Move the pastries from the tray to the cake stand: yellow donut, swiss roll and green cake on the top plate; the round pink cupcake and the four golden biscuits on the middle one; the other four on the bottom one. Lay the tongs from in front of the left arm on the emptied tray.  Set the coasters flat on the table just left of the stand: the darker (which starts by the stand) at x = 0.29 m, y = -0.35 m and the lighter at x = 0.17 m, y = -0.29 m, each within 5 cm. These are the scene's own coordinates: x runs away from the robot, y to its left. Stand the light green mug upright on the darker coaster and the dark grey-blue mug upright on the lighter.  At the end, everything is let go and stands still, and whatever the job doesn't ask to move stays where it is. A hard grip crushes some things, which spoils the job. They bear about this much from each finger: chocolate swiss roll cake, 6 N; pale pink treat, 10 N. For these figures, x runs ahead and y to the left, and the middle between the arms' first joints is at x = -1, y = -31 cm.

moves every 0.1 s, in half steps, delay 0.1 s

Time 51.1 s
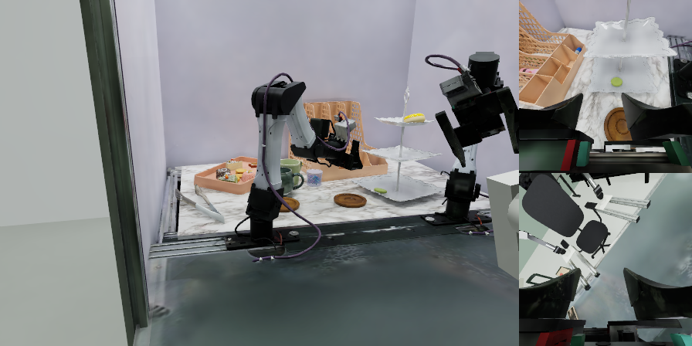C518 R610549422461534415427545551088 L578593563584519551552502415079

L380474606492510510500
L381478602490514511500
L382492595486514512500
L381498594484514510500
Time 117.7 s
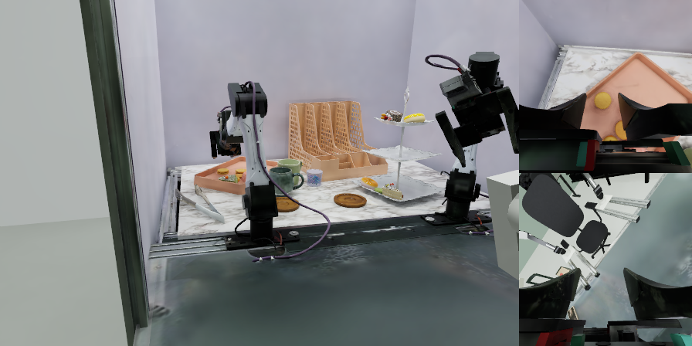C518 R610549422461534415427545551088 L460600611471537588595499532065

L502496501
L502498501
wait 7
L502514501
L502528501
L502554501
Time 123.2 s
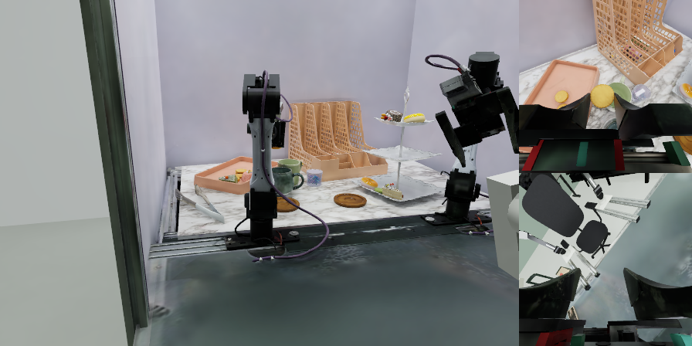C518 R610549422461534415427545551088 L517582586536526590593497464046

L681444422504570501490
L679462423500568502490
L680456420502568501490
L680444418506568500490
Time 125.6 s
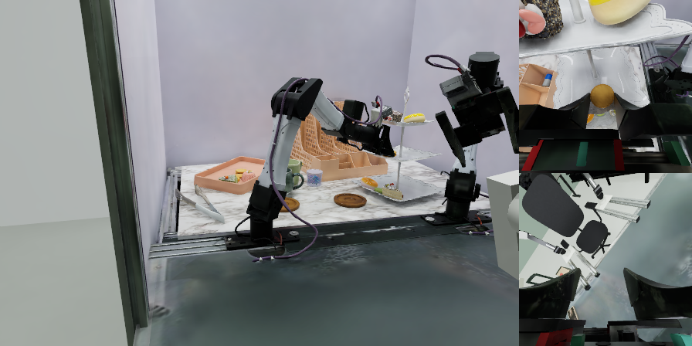C518 R610549422461534415427545551088 L612583560593526525526498403046

L508484498
L506484500
L505484503
L503484503
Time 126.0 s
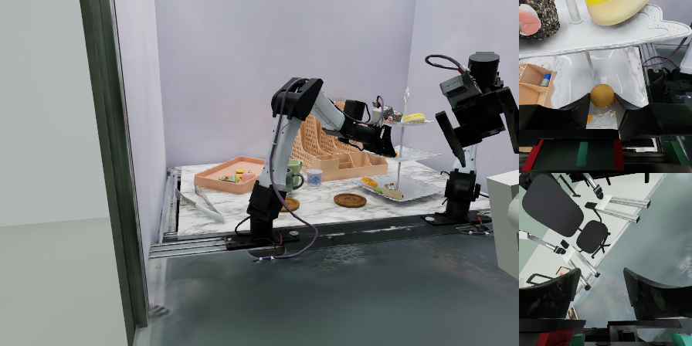C518 R610549422461534415427545551088 L613583559593526525526498403046

L503484503
L503486503
L500492502
L500496500
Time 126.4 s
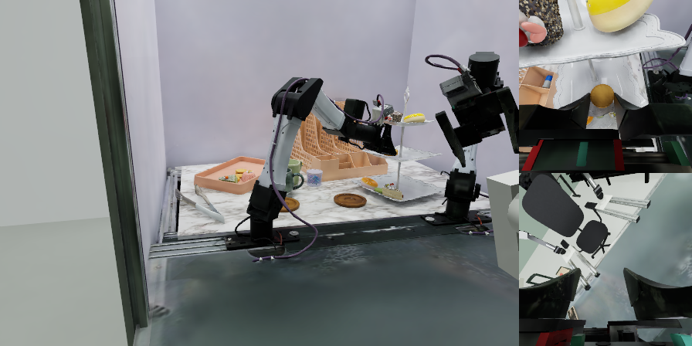C518 R610549422461534415427545551088 L613582560594525525526498404046

hold
hold
L498500500500502500514
L498500500500502500513
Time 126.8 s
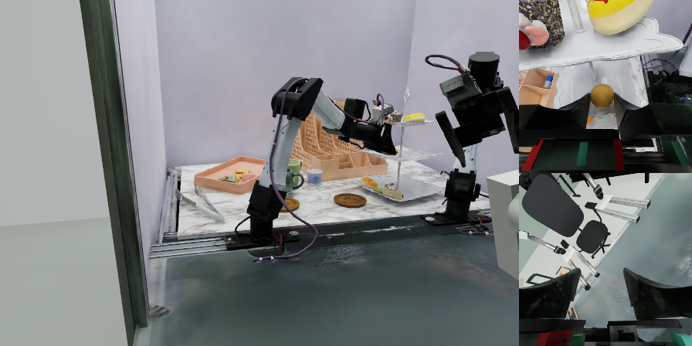C518 R610549422461534415427545551088 L614582560594525525526498404046

L500500500500502500512
hold
hold
hold
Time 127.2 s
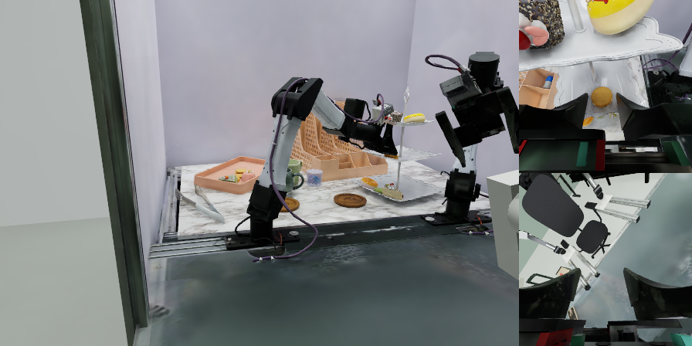C518 R610549422461534415427545551088 L614582560594524525526499404058

hold
hold
hold
hold
hold
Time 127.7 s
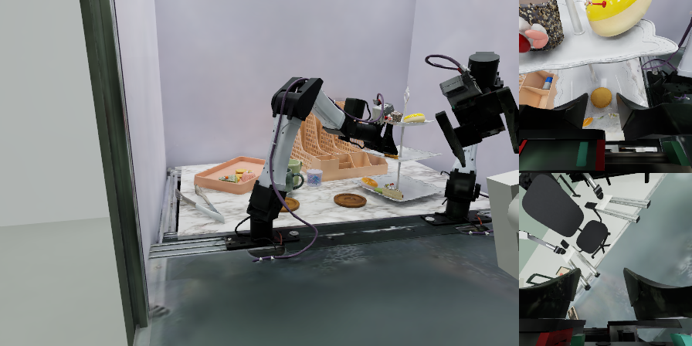C518 R610549422461534415427545551088 L614581559594524524525498403058

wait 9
L482458492507498494510
L465414484512498489510
L449402478512500489508
L436400473510500491500
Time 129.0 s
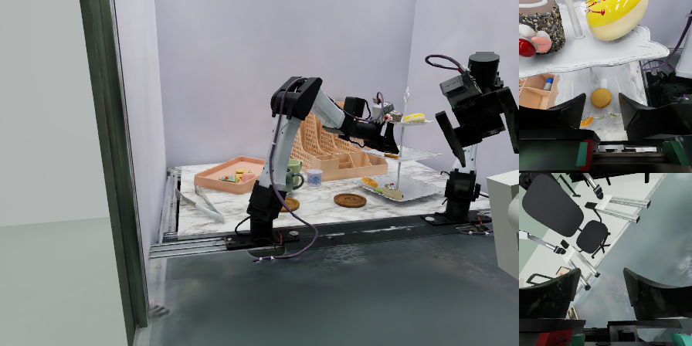C518 R610549422461534415427545551088 L613577559594522524525499403068

L414428470505500497500
L400470471
L380510472492492510500
L368522475490484511500
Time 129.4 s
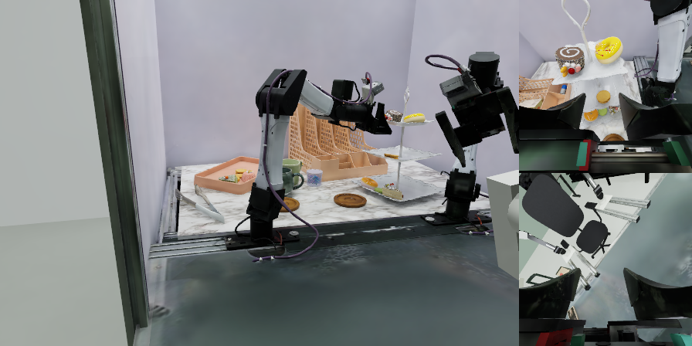C518 R610549422461534415427545551088 L603562556595515526526504403068

L360532494487464507500
L361534512487446505500
L358542533482424502500
L354548551478410501500
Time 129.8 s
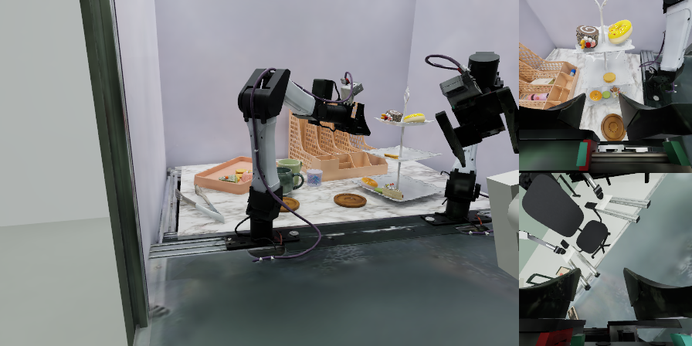C518 R610549422461534415427545551088 L583563555590518540540501408068

L344554560477400499500
L335556564477394498500
L331572567473390500500
L329586567472388503500
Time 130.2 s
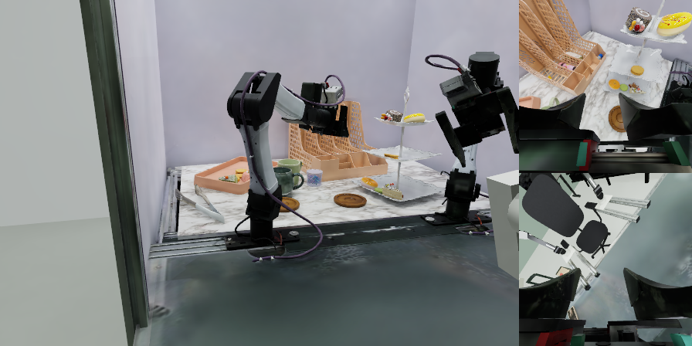C518 R610549422461534415427545551088 L564567562566522572574495433068

L328568570475388500500
L325550566481388499500
L321546559483386498500
L320540553485386498500
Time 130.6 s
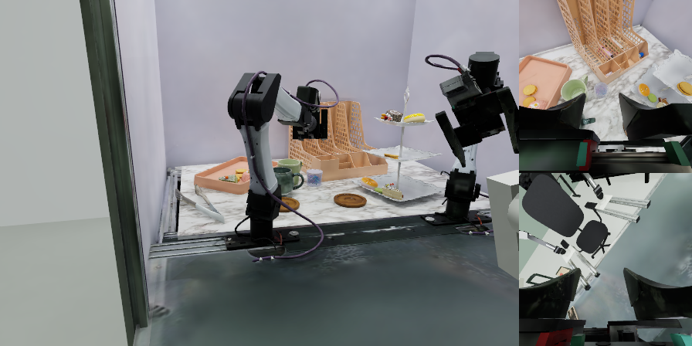C518 R610549422461534415427545551088 L543574572525530592597491476068

L320532549487386497500
L320530545489388497500
L318532539489388499500
L320536530487388499500
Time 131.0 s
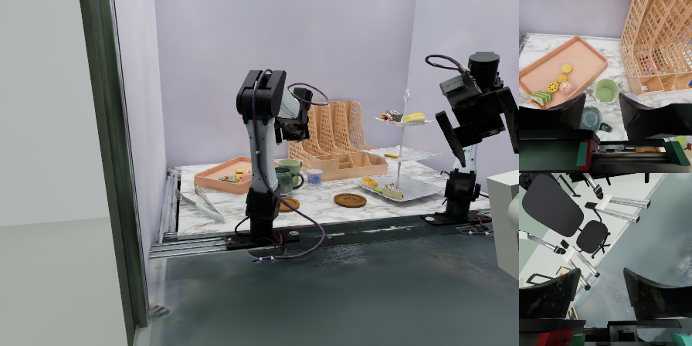C518 R610549422461534415427545551088 L521578581479537591596490526068

L330536522488394501500
L338534513488398503500
L360540500489412505500
L376546492489422505500
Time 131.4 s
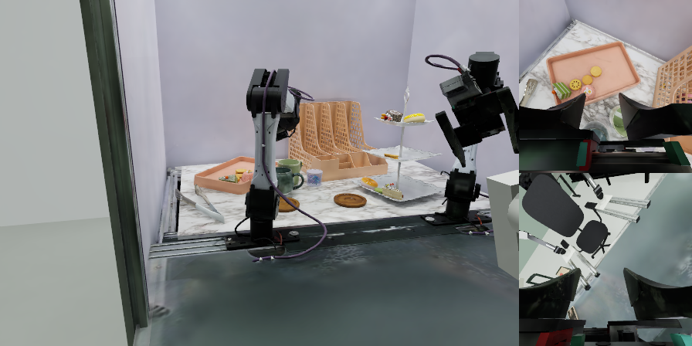C518 R610549422461534415427545551088 L500582590442542570573490567068

L408574471485444508500
L434596459484460510500
L456584455486474512500
L469568458488482511500
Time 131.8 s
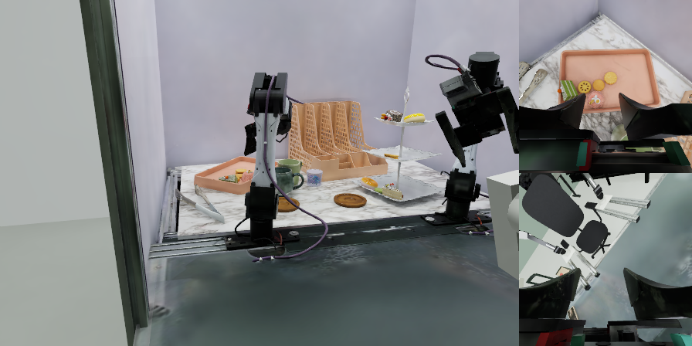C518 R610549422461534415427545551088 L489591592428546552555493583068

L473542467492484510500
L475522473497486511500
L475516475497488511500
L475514475497488511500
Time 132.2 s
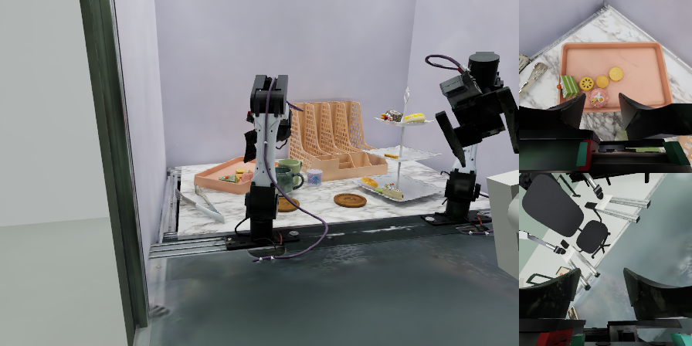C518 R610549422461534415427545551088 L489597590427547549553495585068

L475514475495490512500
L475514473495490512500
L477514475494490510500
L481508482496492507500
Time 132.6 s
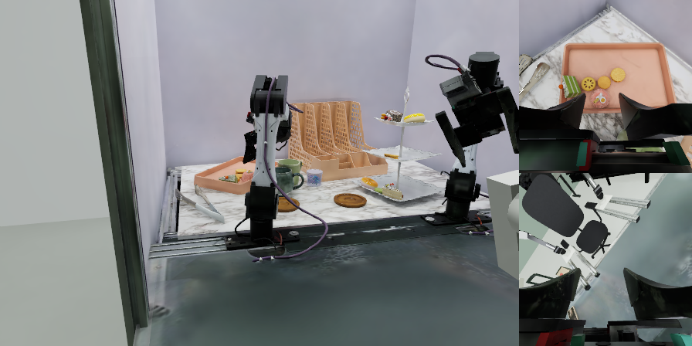C518 R610549422461534415427545551088 L488598589425546547552496586068

L487500491499494504500
L492500494
L497504495
L501504496
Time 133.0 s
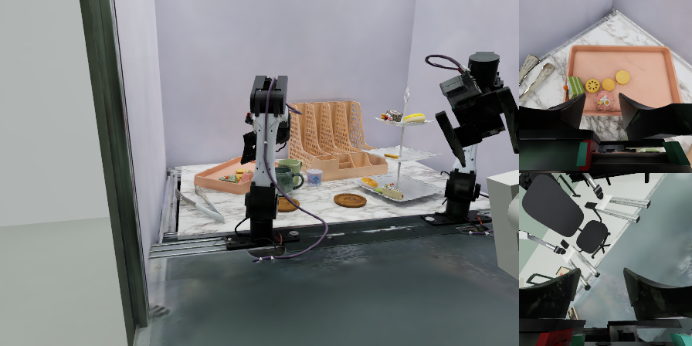C518 R610549422461534415427545551088 L486597588422544545549497587068

L501506496
L501504498
hold
hold
